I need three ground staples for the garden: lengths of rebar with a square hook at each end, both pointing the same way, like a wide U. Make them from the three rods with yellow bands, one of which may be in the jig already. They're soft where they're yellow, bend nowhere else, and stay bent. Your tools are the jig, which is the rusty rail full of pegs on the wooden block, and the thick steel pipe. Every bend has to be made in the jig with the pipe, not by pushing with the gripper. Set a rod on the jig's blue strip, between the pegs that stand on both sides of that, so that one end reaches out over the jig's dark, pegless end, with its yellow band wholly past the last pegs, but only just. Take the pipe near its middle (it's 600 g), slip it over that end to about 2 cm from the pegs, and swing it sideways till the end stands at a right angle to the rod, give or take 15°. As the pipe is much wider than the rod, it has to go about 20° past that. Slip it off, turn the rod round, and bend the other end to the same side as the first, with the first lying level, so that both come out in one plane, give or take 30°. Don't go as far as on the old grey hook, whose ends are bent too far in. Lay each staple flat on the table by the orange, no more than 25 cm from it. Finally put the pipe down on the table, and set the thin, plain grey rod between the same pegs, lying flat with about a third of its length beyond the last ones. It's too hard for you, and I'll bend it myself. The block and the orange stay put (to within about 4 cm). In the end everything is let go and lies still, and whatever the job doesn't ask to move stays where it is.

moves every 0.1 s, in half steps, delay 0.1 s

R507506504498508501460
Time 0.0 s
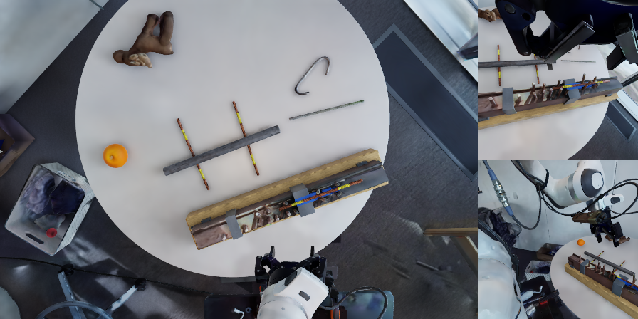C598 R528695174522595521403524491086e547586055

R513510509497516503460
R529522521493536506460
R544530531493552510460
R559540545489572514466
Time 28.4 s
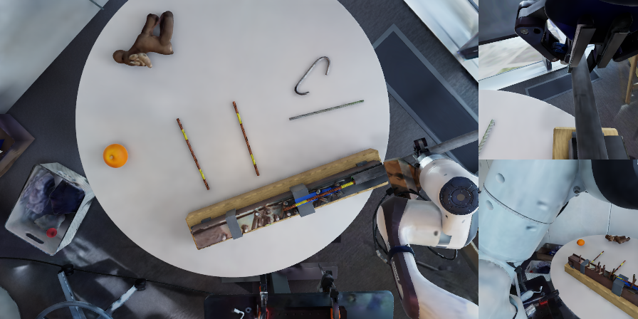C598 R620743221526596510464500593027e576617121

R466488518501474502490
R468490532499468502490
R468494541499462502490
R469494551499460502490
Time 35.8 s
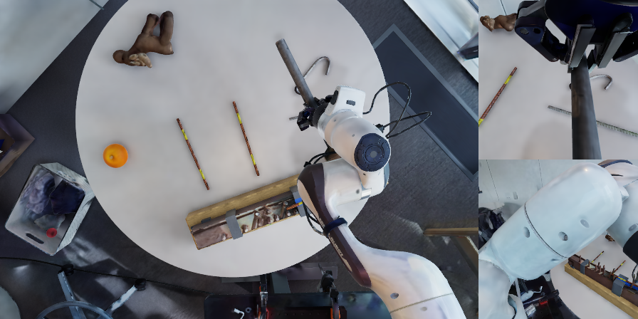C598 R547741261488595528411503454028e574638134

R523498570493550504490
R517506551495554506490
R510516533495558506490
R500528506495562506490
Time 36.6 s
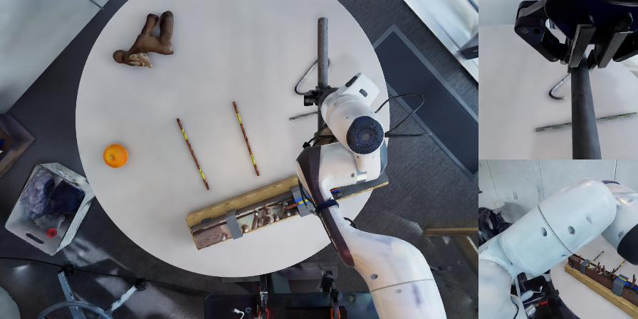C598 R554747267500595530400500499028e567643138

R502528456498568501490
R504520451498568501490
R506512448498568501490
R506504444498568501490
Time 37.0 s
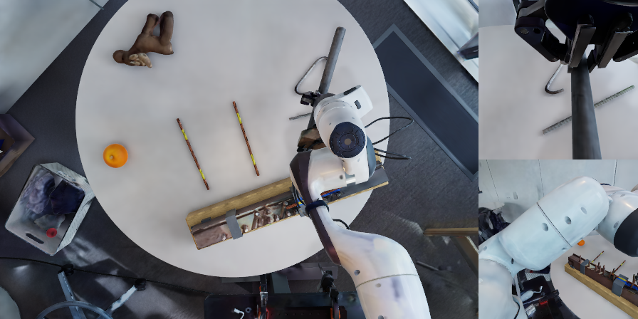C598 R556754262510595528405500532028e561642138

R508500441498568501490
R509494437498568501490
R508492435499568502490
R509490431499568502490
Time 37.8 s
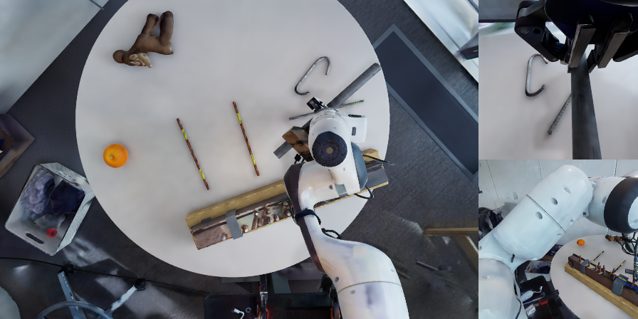C598 R561756252522595521435498576028e554636136

R506504427496570499490
R506506427496570499490
R506506429496570501490
R507516431496566501490
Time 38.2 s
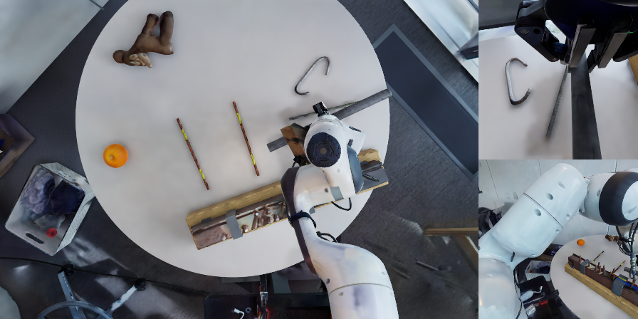C598 R563759245527595513460498592028e550635135

R506526436496562499490
R501534448496546499490
R497538461496532499490
R492538473496522499490
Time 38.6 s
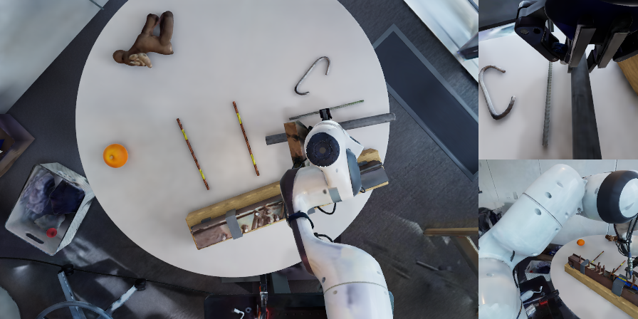C598 R565764239528596507479499598028e549635136

R492532479498518499490
R492528486498516499490
R490522493499514498490
R489520497499512498490
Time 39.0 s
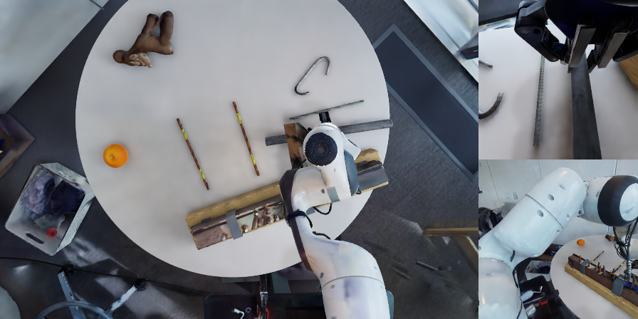C598 R565768236528596505481501598028e549637136

R489520499501512498490
R490522501501512498490
R490522501501512498490
R490516503501512498490
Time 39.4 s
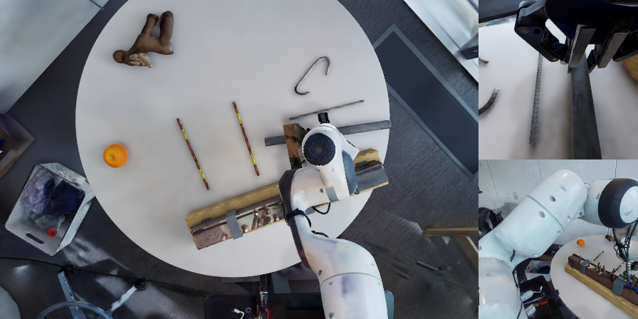C598 R565771236528596505481501598028e548639137

R490510503502512499490
R490506503502512499490
R492502502502512499490
R492502500501512498490
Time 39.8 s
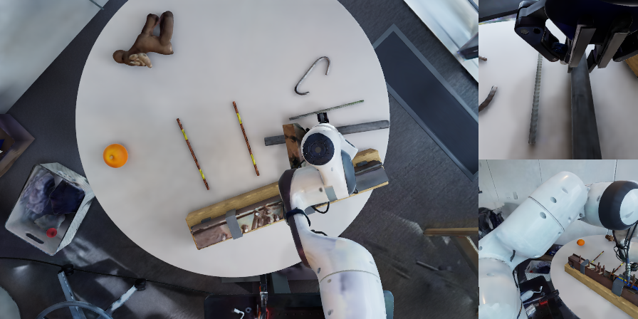C598 R565772236528596505481500598028e548640137

R492502500499512498490
R491504498499510498490
R493504498498508499490
R499502496
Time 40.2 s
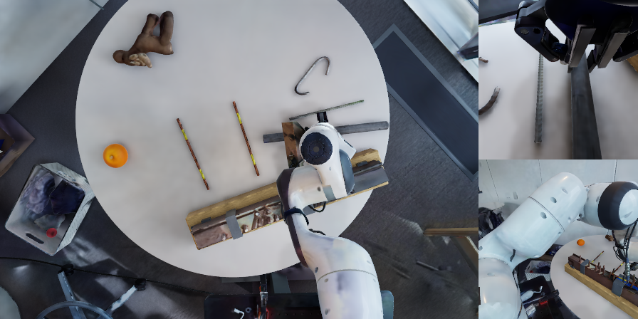C598 R563772237529596505486499599028e547640137

R503500497
R504498499
R504498499
hold
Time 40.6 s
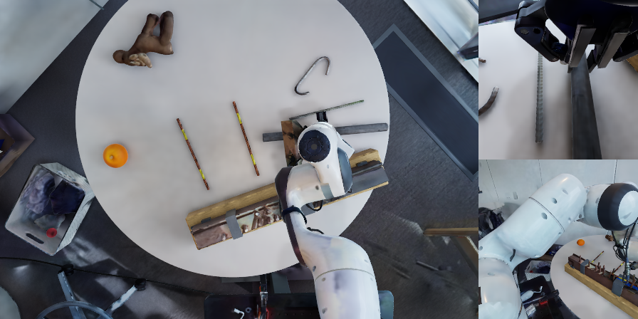C598 R564772237529596503487500599028e547641138

hold
hold
R499500498500498500517
R499500498500498500517
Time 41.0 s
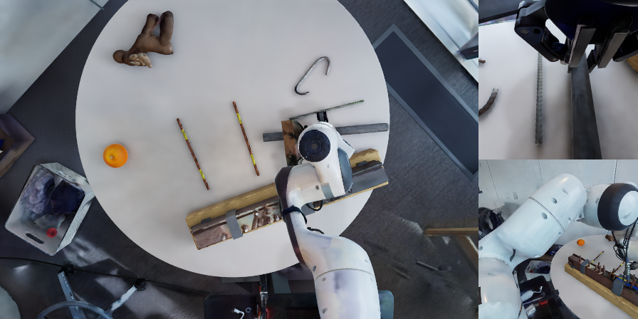C598 R564772237530595503487501599028e547641138

R499500498500498500517
R498502494500498500510
R499506490
R499508490
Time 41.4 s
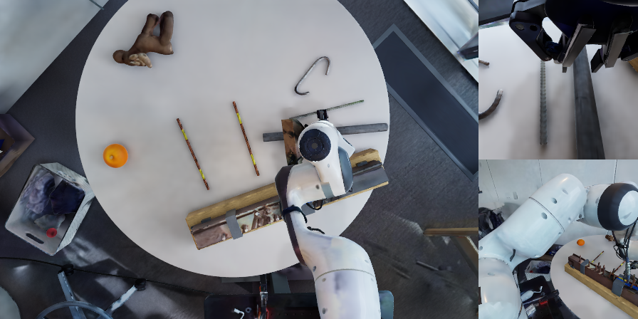C598 R564771238530595504487500599045e547641138

R499508490
R499508490
R500506492
R499502496
hold
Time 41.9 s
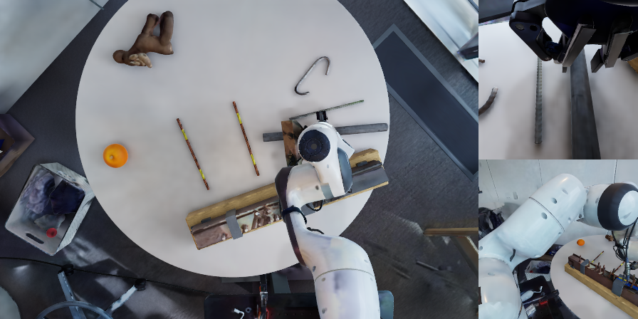C598 R564772236530595503487501599045e547641138

R501478502
R501458502
R502416499
R501382498
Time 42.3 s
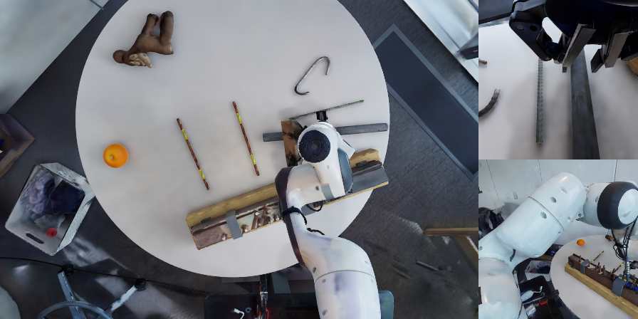C598 R563767238529595505486499599045e547636136

R503352482496494509500
R502336466494490514500
R502336437491484526500
R501342410489480534500
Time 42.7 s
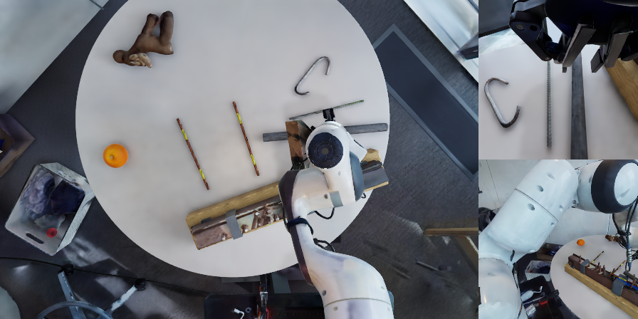C598 R564744236524597506480499598045e551622128

R501360391488478537500
R501374381487478535500
R498396388488482531500
R493412400491484526500
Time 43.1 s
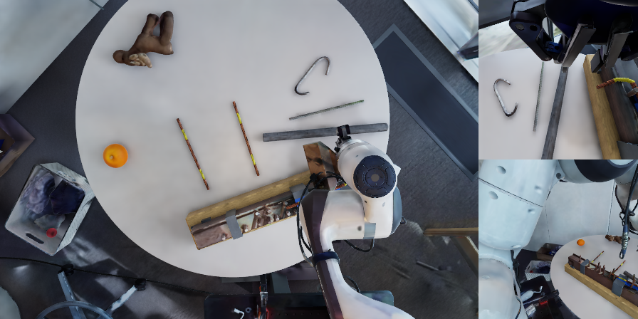C598 R566727225510599503471500596045e556609117

R492436423492488521500
R491452442494492516500
R491472463495496512500
R494484479496498509500
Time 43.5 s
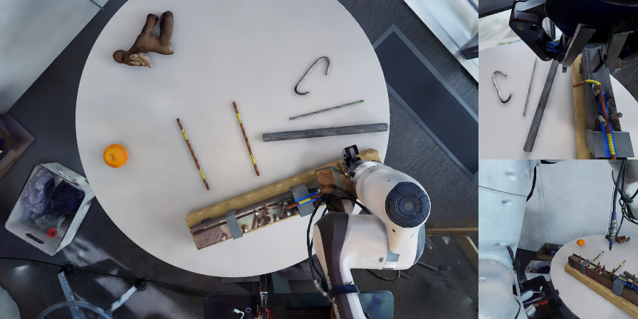C598 R566719215503600501466500594045e558601108

R493492490498500507500
R494494495498500507500
R495492497498500507500
R498492499500502506500
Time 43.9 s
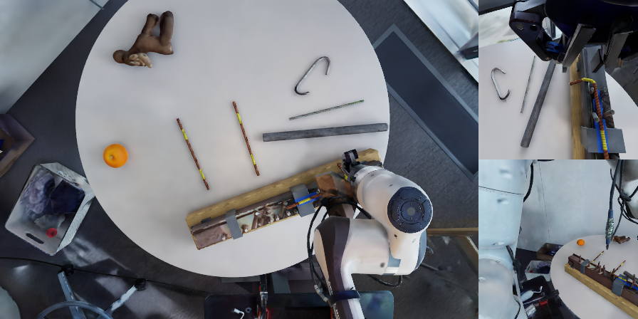C598 R565719214501600500465501594045e559600107

R500492500
R500492500
R498496501
hold
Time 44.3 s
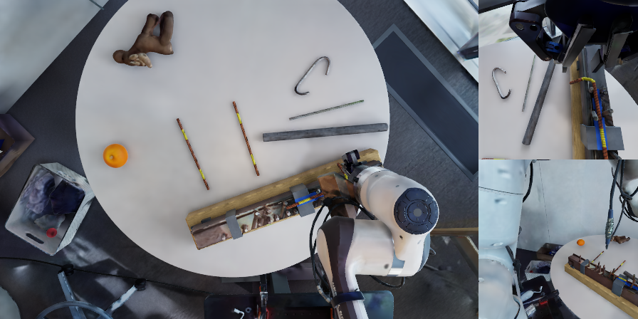C598 R565718214500600500466500594045e559600106

hold
hold
hold
hold
R486504487500498500477
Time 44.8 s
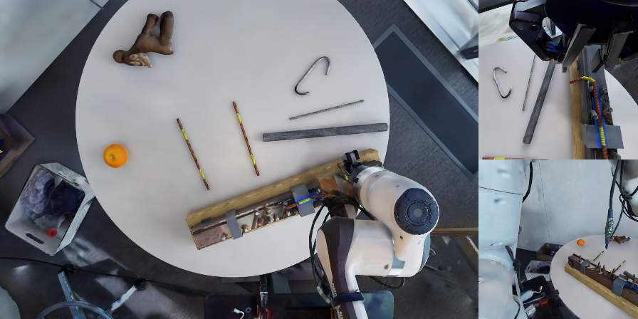C598 R565718214499600500466500594045e559600106

R471508471500498500477
R452512451500496500481
R440514436500496500491
R433512428
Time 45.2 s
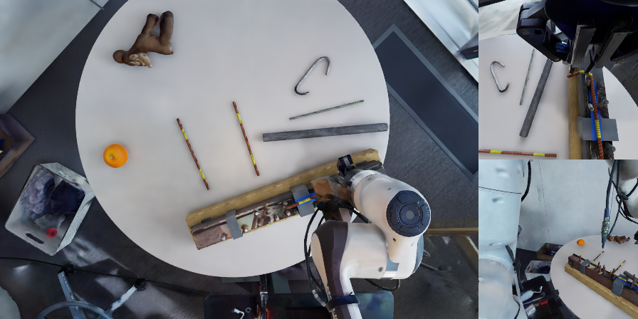C598 R558720208498600497463502593022e558598104

R451508448
R451506446505502496500
R448508442508502498500
R439512435508502498500
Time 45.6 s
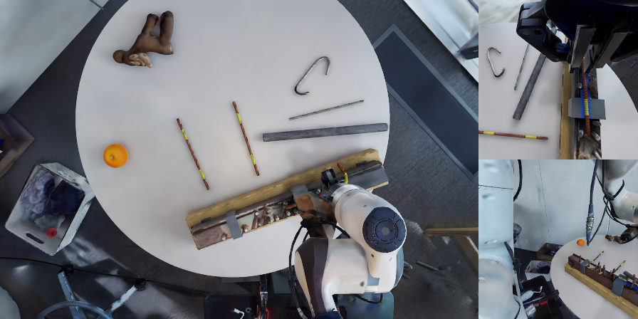C598 R552722201499600497461502592022e556595099

R451508448508502498500
R454520449506502498500
R457532452506504498500
R464532463506504498500
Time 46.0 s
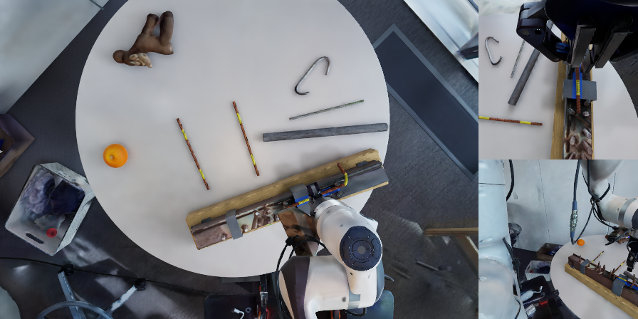C598 R543726191499600497459502591022e554593096

R477542478506504498500
R491544492506504498500
R499540502506504498500
R502542508506504498500
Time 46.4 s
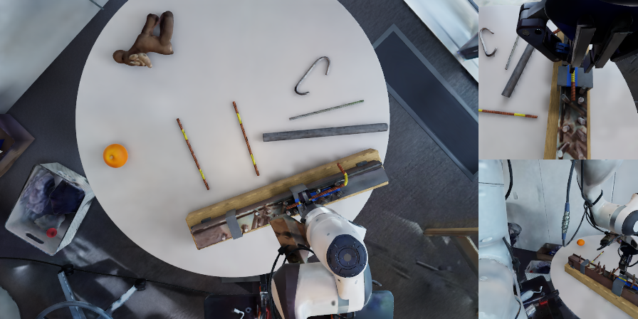C598 R541731188498600497459502591022e553594096

R503544512506504498500
R504542513505504496500
R506536513505504496500
R506532515505504496500
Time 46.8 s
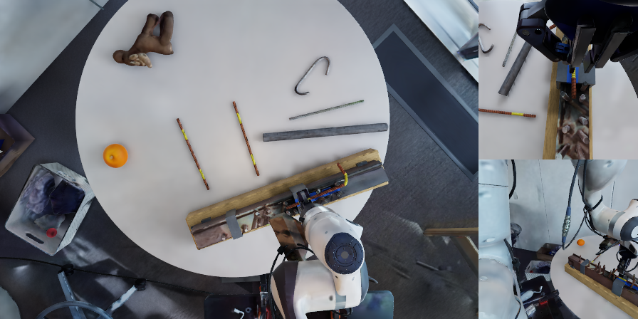C598 R541735188498600497459502591022e553595098

R506530515505504496500
R506530515505504496500
R508530514505504494500
R508528514505504494500
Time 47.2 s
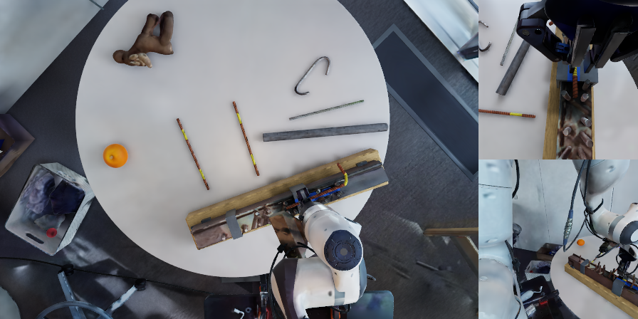C598 R541738188497600497460502592022e554596100

R506522515505502494500
R506516515507502494500
R505512515507502494500
R505510515507502496500
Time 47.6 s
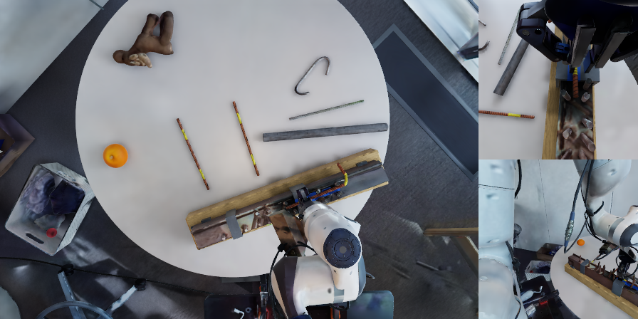C598 R541739188498600497460502592022e554597101

R504510513505502496500
R503510510
R502508506
R501504504
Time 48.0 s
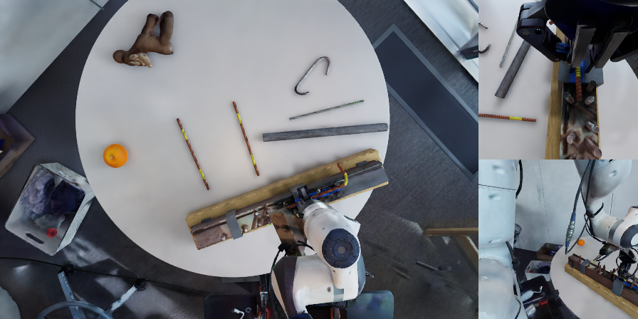C598 R542740189499600499461500592022e554597102

hold
hold
hold
hold
R498498501500500500479
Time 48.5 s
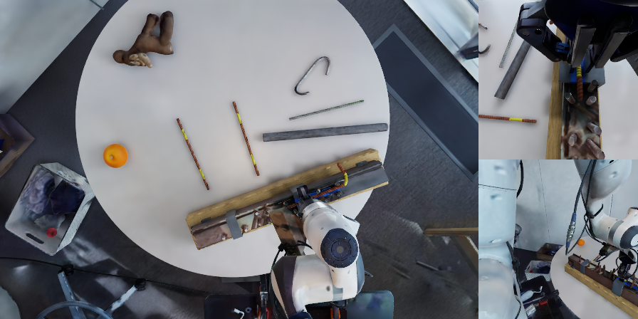C598 R542741190499600500461500592020e553597103

R498498501500500500479
R498498501500500500482
R500498500500500500492
R500498500500500500493
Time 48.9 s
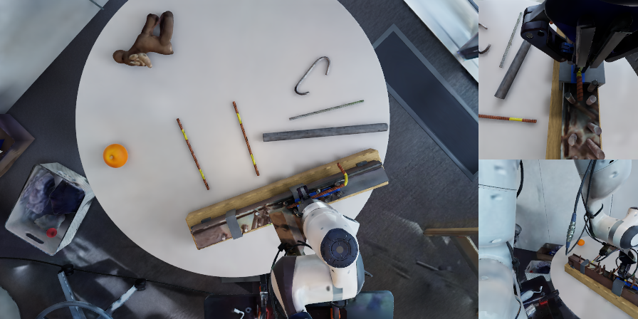C598 R542741190499600500461500592008e553597103

R500498500500500500493
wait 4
R500492500500506500493
R502488499500512500493
R501472498500510500493
R502456493500506500493
R500430494
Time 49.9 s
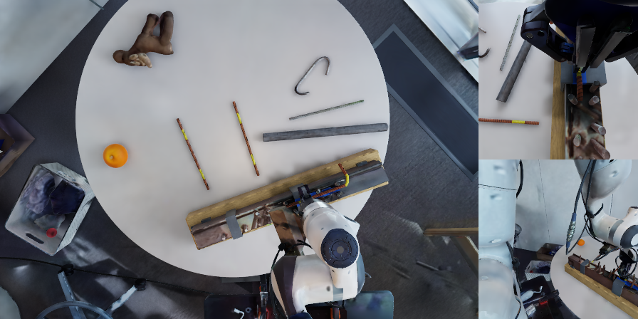C598 R542739191499600501465499594008e553596101

R500412492
R496400493
R494396493
R491426490
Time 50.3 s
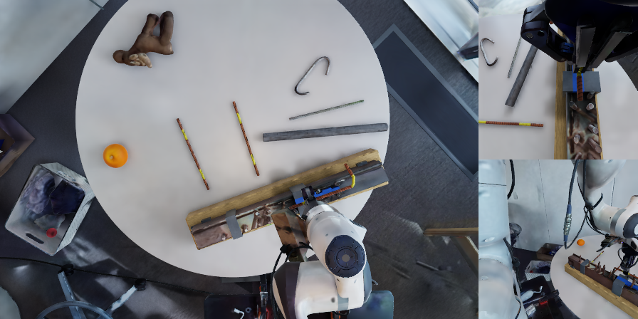C598 R543725192501600502465499594008e553593094

R490456486
R489482484495500504493
R487496485495500504493
R488500487495500504493
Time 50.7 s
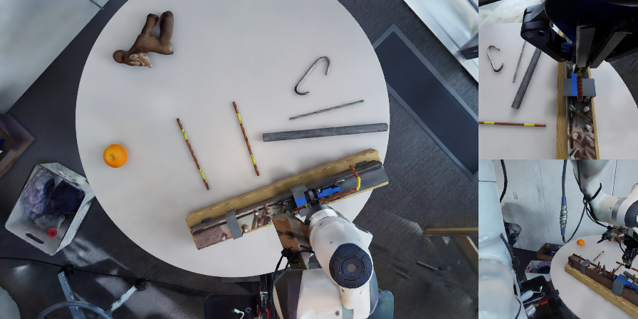C598 R543721192502600502465499594008e553591091

R490500486495500504493
R491498490495500506493
R494498493
R497496497
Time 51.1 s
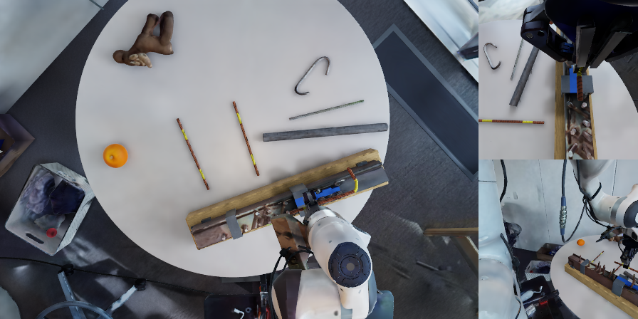C598 R542721190500600500466500594008e552591091

R502496499
R502496501
R504496501
R504498501
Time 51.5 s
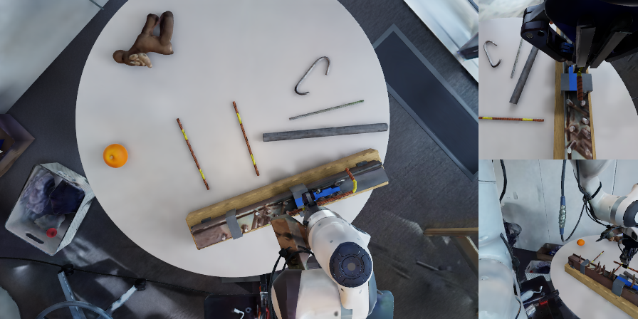C598 R541721190499600500465500594008e552591091

R504500501
hold
hold
hold
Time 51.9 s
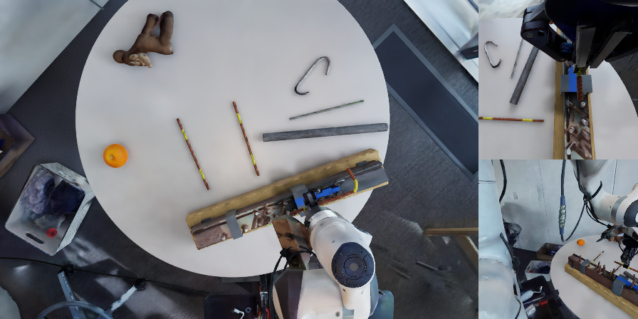C598 R542721190499600500465500594008e553591091

hold
R502502501502490499493
R506502505504480501493
R515502508507458502493
R522502512510440505493
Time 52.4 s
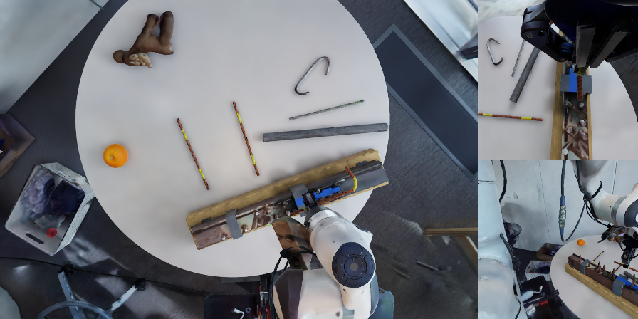C598 R543721191498600500453499588008e553591091

R528502517513422509493
R532504516515410510493
R532506516516404512493
R532508516516400512493
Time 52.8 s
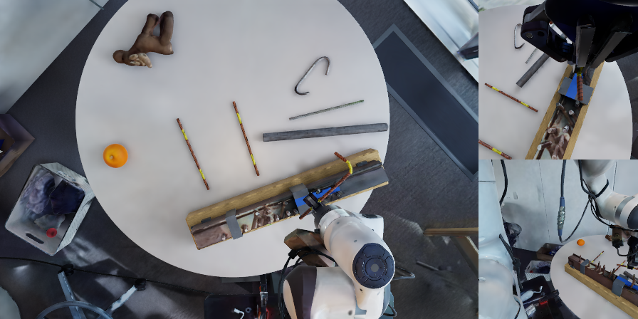C598 R547720193492600502423492563008e555591091

R532510516512400513493
R533512520511400516493
R531514522507398517493
R531514526503398516493
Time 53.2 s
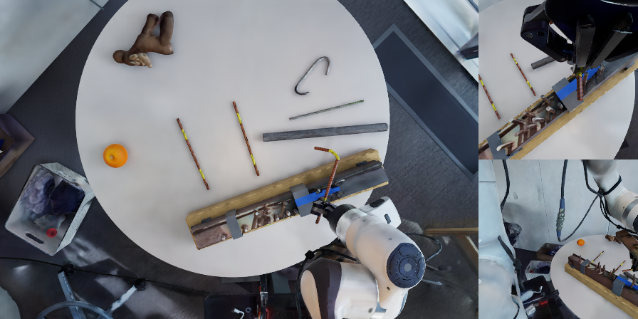C598 R552720193483598501403483515008e557592092

R531514528501398516493
R530514531499400517493
R530516533495400518493
R533518534494400516493
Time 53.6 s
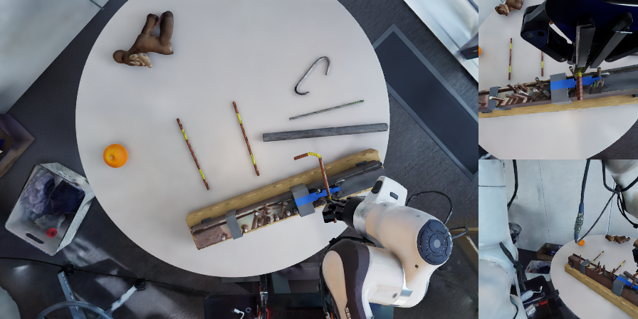C598 R556719194476596490411474464008e562595098

R539520534491398513493
R543522533490398509493
R546524535487398506493
R546526535487398504493
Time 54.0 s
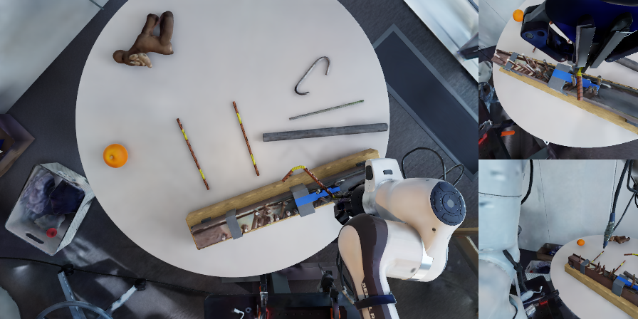C598 R561718196480593471449464422008e566602108

R546528536484398503493
R546530536484398503493
R544532537485404500493
R542534536486408496493
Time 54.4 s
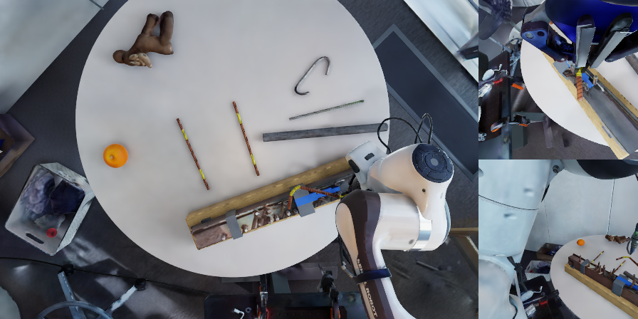C598 R567719198495590457495457410008e568609117

R535534534488420493493
R528532531490432493493
R521528527494448493493
R520524525496460493493
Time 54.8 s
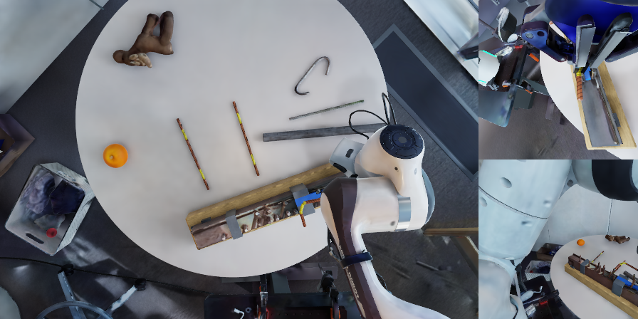C598 R570721200510588454525453415008e567614121

R516520520498476492493
R513518517500486492493
R511518516500492492493
R509518516500494492493
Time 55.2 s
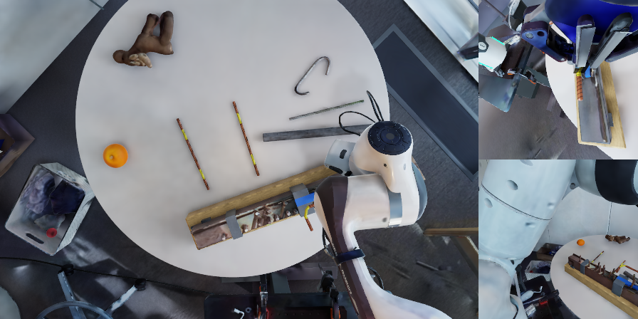C598 R571722200513588454530452417008e567615122

R507520517500494492493
R507520517500494492493
R504518513500496494493
R503514510
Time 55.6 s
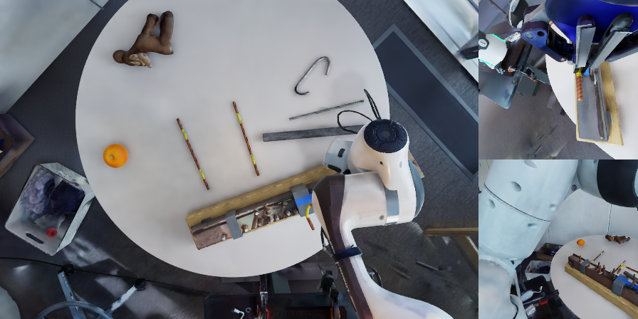C598 R571723202516587454531451418008e566616123

R504506505
R505500503
R504496501
hold
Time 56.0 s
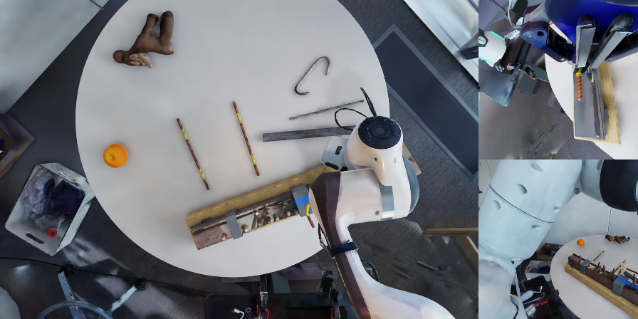C598 R571724203517587454531451419008e566617124

hold
R499498496
R497498497
R499498496
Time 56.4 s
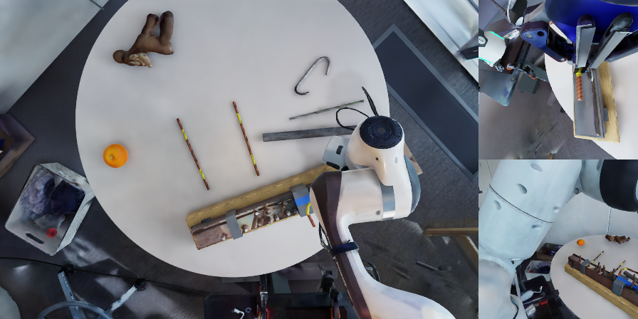C598 R572724203517587454531451418008e566617124

R499498496
R499498496
R499498496
R499514496
R499530496
R500546494
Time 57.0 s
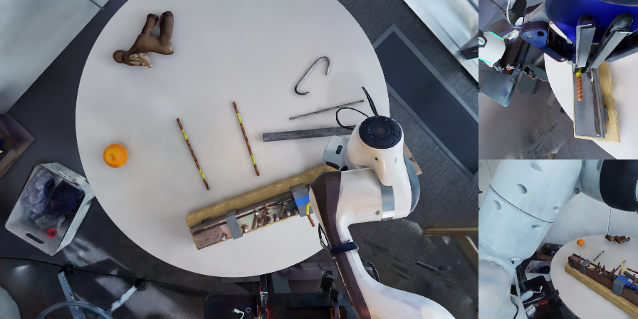C598 R572724202517587454530451418008e566618124

R500560494
R501552498
R502552499
R502546499
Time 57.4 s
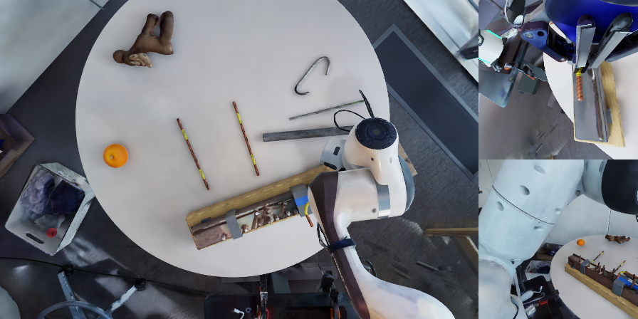C598 R572730201517587453530450419008e566619125

R502544499
R501536502
R501534502
R501532502
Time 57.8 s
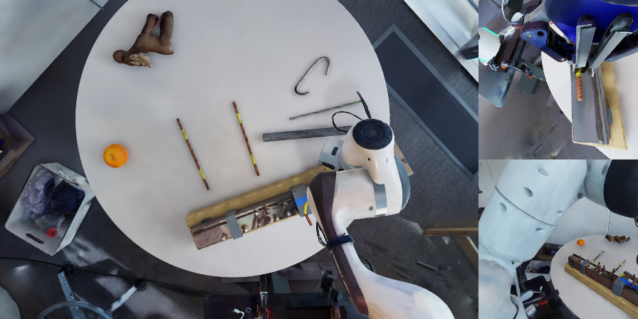C598 R572735200517587453530450419008e567620126

R502532499
R502534499
R502534499
R502532499
